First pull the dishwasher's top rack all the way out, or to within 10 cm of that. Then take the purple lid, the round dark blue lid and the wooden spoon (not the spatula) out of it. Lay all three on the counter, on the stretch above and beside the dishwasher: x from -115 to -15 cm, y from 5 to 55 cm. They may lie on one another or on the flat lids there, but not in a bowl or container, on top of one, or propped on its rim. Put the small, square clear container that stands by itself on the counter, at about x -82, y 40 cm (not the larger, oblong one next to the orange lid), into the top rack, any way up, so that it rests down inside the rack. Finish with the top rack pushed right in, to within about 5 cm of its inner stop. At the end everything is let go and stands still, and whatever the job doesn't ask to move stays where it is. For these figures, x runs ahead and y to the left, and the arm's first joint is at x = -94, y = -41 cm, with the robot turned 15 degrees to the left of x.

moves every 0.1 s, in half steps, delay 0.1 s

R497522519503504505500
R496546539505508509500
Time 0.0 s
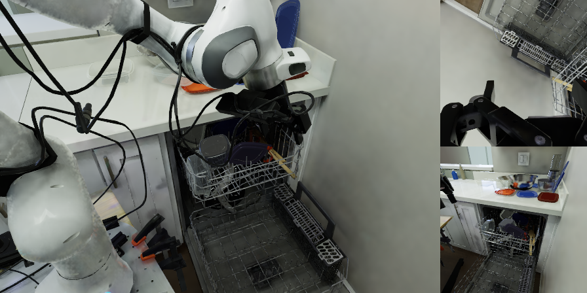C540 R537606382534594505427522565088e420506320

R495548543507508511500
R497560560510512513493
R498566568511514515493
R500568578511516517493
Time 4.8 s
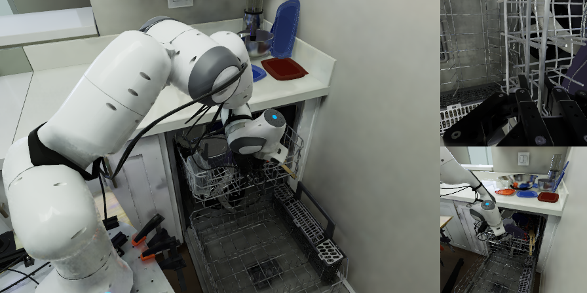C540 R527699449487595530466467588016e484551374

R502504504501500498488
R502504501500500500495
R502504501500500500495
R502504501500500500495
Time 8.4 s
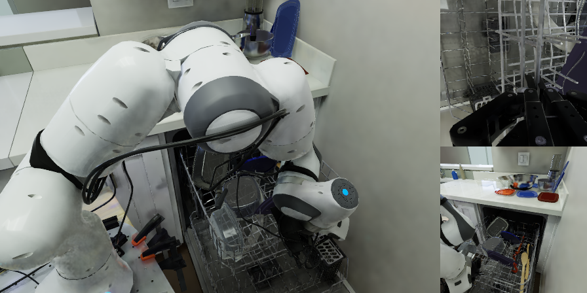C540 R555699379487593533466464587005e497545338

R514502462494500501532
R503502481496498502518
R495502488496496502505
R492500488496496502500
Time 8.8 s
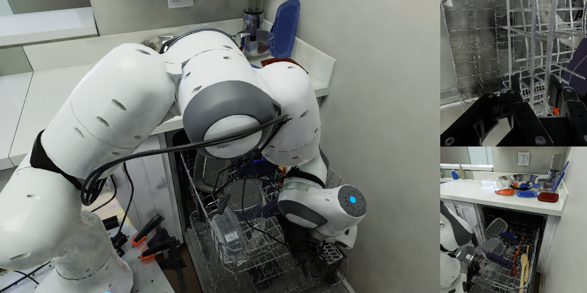C540 R558699374489594532467466588037e498545336

R493498489
R495498491
R494498492
R494498495
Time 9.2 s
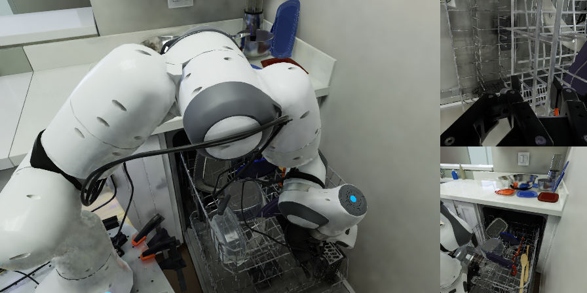C540 R558699373488594531465467587037e498545336

R493496496
R494496498
R496470492
R500444484
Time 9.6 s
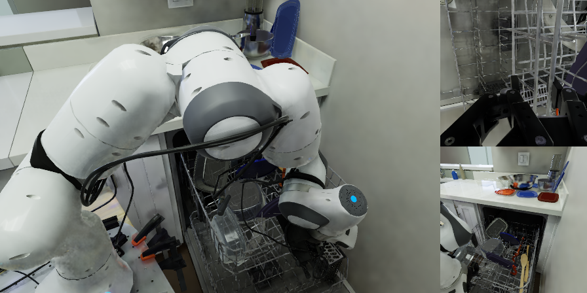C540 R558699373488594531466467588037e498545335

R504418508497498500500
R506396534494498498500
R502408567491496495500
R492432590488494495500
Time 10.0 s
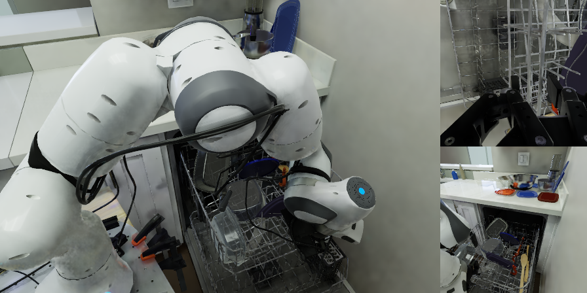C540 R560692374487594530466467588037e495542336

R485458592488494495500
R483478592488494495505
R491484589488496495505
R503486581490496494500
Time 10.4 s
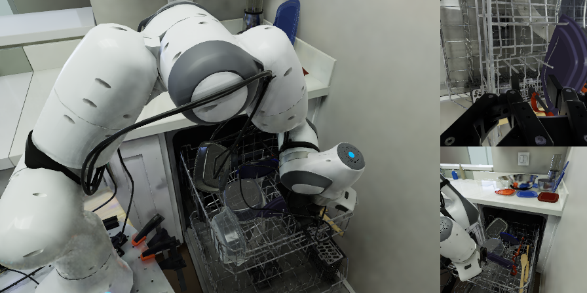C540 R558686388487596525463472589039e491538344

R511484580491496492500
R515484575494496492500
R514488567494498492500
R514492558495498493500
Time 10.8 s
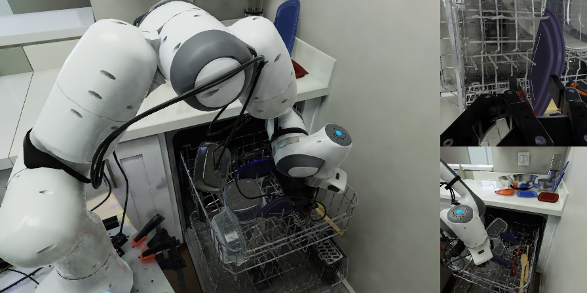C540 R557684399489597520461477589042e489538351

R514496546495498496500
R513498540
R515500536
R514502533497498497500
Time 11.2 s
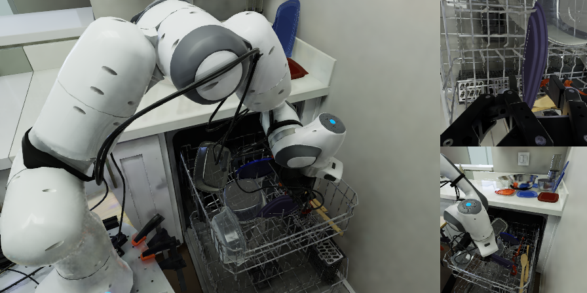C540 R557683405490598518460479589042e488538354

R514504533
R513504534
R512504536
R510502532
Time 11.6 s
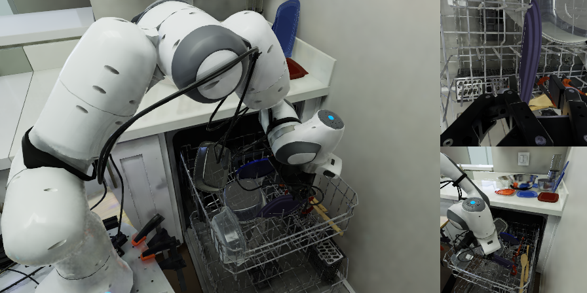C540 R557682408491598517459480589042e487539356

R511502525
R510502519
R510502516
R511504515
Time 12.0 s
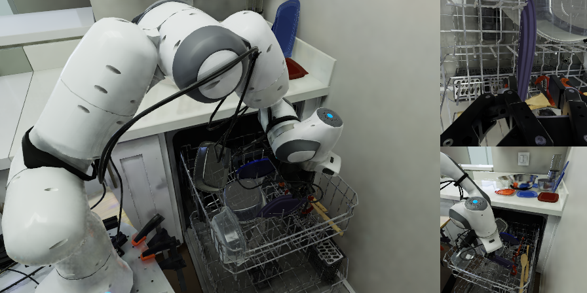C540 R557682409491598517459480589042e487539357

R508504515
R505504512
R504502508
hold
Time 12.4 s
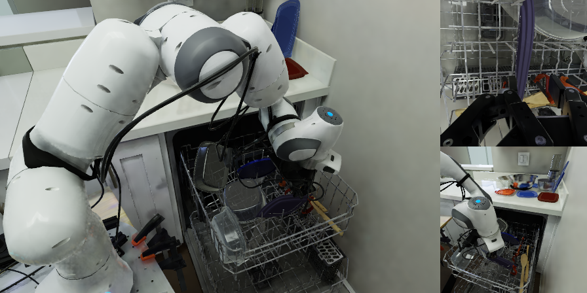C540 R558683411491598517459481589042e487540358

hold
R500498497
hold
hold
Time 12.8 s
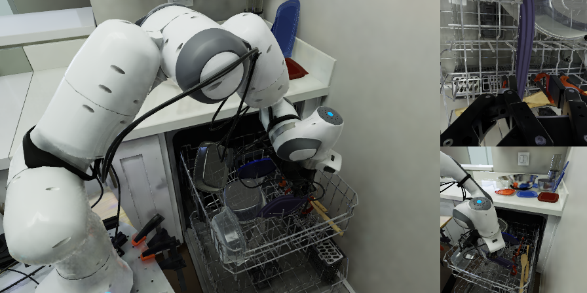C540 R559683411491598517459481589042e488541358

R497498500
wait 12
R495518496503504500500
R494538495506508502500
R497538495506508502500
R500550497506506499500
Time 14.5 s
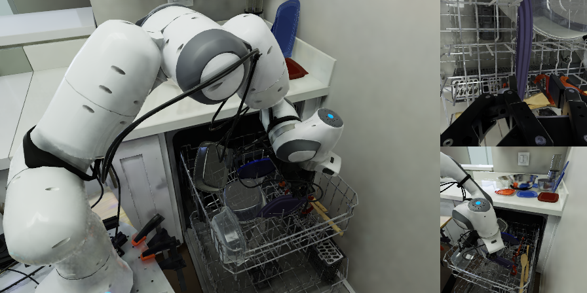C540 R558684411490598518462479590042e488541358

R503552503
R504550508
R505546512
R508540512502496494500
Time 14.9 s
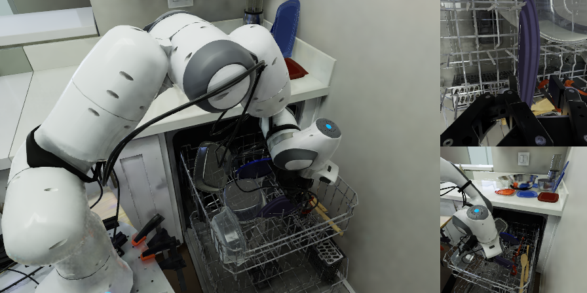C540 R556690410489598519465478591042e490544358

R513534513502496494500
R515526513502496494500
R518526513
R517528514
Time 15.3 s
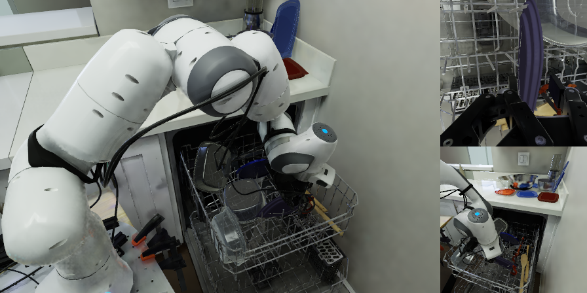C540 R555693411489598519465478591042e491546358

R517530514
R515528513
R517524511
R517520511
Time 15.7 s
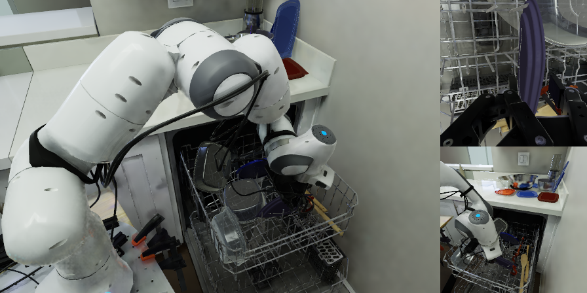C540 R555695411489598519465478591042e492548359

R518516510501496496500
R517514511501496496500
R515514510501498496460
R510512506501498496460
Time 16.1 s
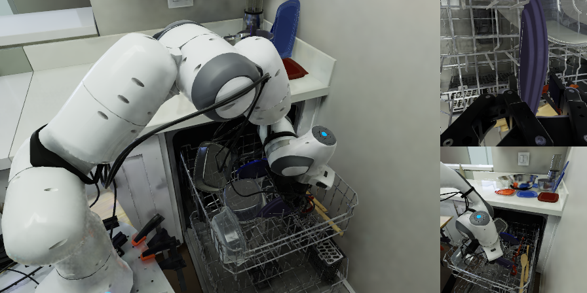C540 R556696412490598520464478591041e493549359

R505508504501500498460
R500502503500500500477
R499498502500500500487
R499498502500500500487
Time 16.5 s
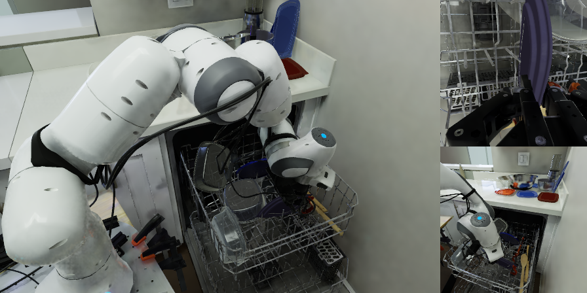C540 R557698412491598520463478590013e493550359

R499498502500500500487
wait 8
R501468493
R504438485
R507406480
R506378471
R499358467503500505490
R490352465506500508490
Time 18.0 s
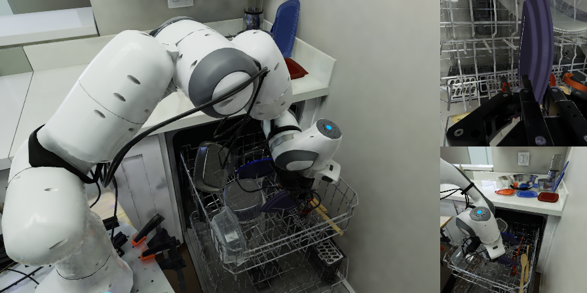C540 R561689413492597521463477590013e491545358

R478344471518502513490
R471338478527502515490
R466334490536500520490
R465334495539500519490
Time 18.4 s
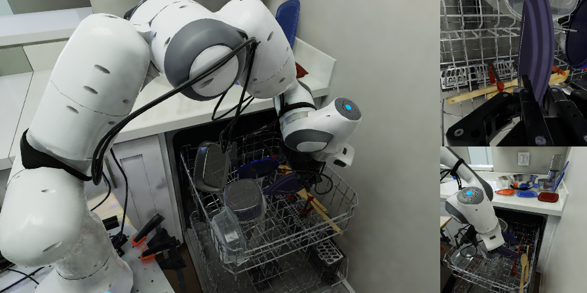C540 R562667414488594532465466587013e486534351

R466338503540500521490
R467344511540500521490
R466352529540500521490
R467358543543500520490
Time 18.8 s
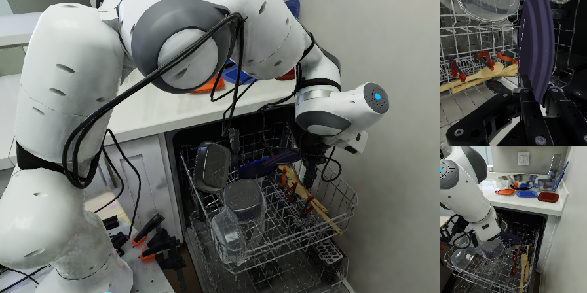C540 R560643419480583552469444577013e481526343

R470366561543500520490
R473374569543498520490
R473384579543498520490
R474392588541498519490
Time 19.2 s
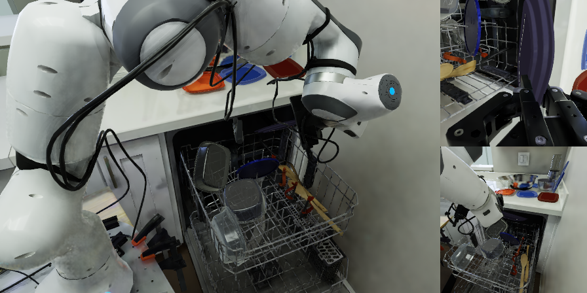C540 R556621433472563572477422559013e478523340

R475416583536498517490
R477440577528498513490
R481458573524498512490
R490476546517500511490
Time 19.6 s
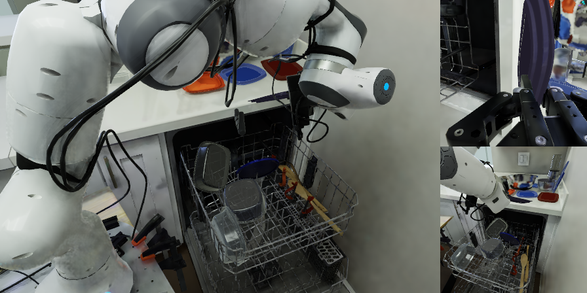C540 R551608448469548582481412544013e478524340

R490488549514500512490
R488492558512500510490
R484494572514498509490
R488498558509498505490
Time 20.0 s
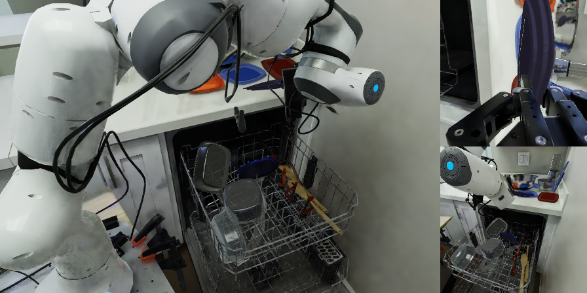C540 R548605456467541585485409538013e480525342

R489508563506500505490
R490514568505502504490
R487516578505502504490
R494516560
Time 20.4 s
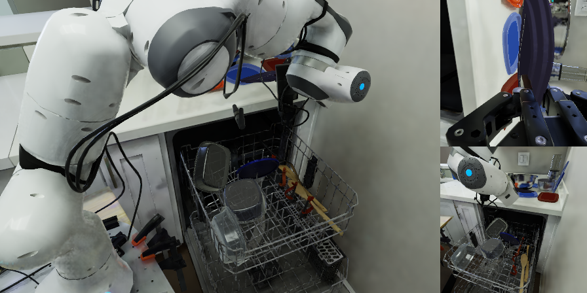C540 R544605467465536587486407533013e482528345

R493518565503502503490
R493518567505502504490
R491518576505502504490
R494516560
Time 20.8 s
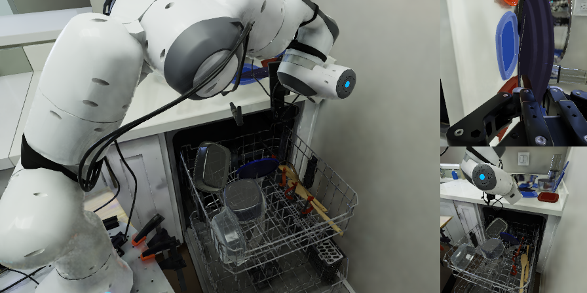C540 R541607478465534587487406531013e484532350

R494518566503502503490
R493518570505502504490
R491520579505502504490
R497518563
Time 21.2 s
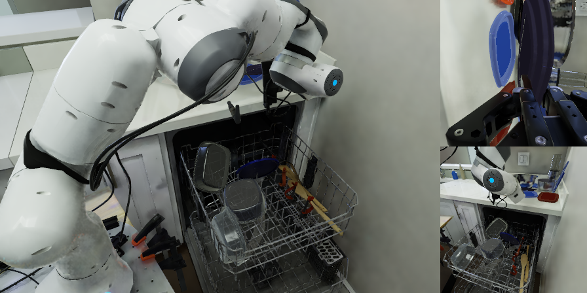C540 R537609489464531588488405529013e486536354

R496524564
R496528567503504503490
R498526561
R496530561
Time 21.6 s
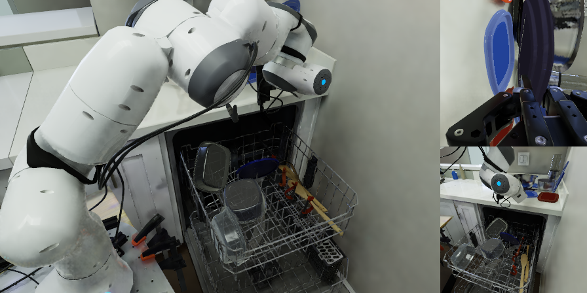C540 R534612499464530588489405528013e487541360

R498530556
R502528551
R505524541
R509522533
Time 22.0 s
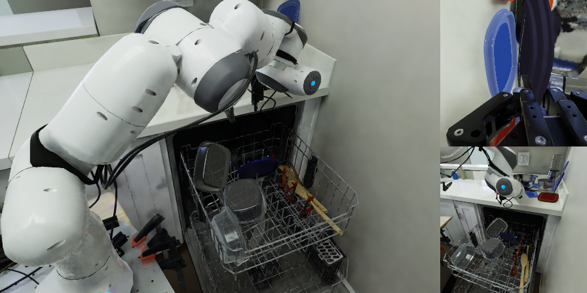C540 R530617507464529588489404527013e488547365

R509518526
R512514520
R511512517
R511512515
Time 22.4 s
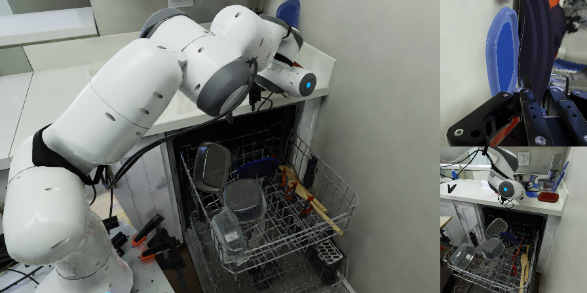C540 R529620511464529589490404527013e488550368

R510512516
R508514515
R511512512
R512508507
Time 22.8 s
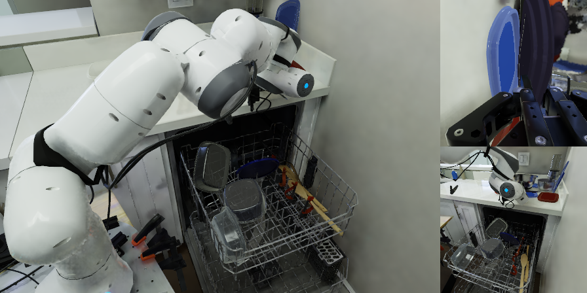C540 R528621514464528589490404527013e488552370

R516506503
R516504500500502500518
R514502499500502500518
R514502499500502500518
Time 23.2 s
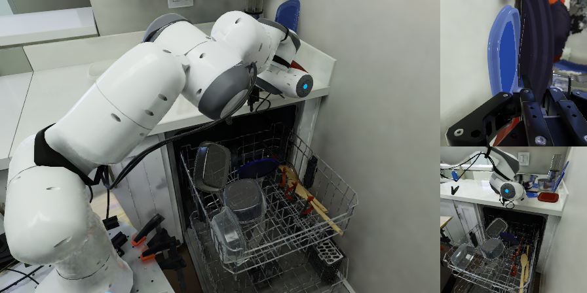C540 R529622514464528589490404526018e488553370

R511502499500500500508
R507502498
R504502498
R501502496
